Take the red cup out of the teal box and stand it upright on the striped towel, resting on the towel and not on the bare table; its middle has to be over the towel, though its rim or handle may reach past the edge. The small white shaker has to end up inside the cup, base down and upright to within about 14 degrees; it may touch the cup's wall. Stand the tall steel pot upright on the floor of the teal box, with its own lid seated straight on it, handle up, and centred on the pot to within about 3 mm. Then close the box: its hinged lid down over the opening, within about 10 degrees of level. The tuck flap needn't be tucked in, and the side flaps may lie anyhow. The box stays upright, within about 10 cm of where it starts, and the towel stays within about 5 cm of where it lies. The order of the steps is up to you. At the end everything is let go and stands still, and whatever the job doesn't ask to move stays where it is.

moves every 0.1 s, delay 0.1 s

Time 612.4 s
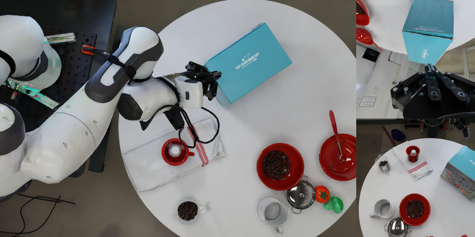C588 R527787294566567532444517581000e415678239

hold
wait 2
R500501500500500500540
R500501500500500500540
R500501500500500500540
R500501500500500500540
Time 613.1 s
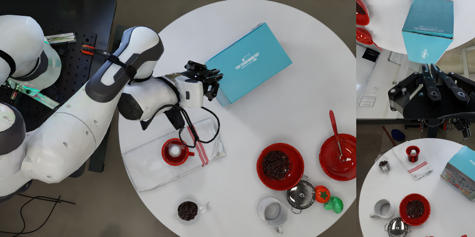C588 R528787294566568532444517581017e416678239

R500500500500500499540
R500500500500500499540
R501500500500500499540
R501500501500500499538
R501499501500500499529
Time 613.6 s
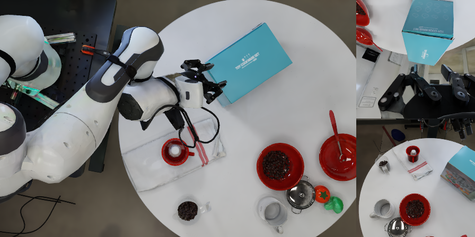C588 R527788294566568532444517581064e416678239

R501499501500500499520
R501499500500500499510
hold
hold
hold
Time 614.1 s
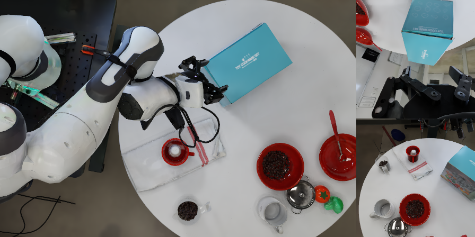C588 R528788294566568532444517581088e416679239

hold
hold
hold
hold
hold
hold
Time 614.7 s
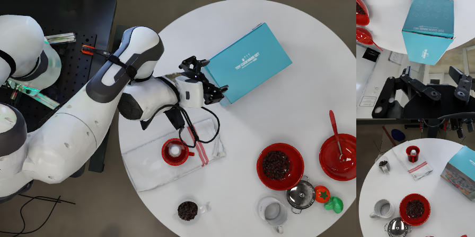C588 R528787294567567532444517581088e416679239

hold
hold
hold
hold
hold
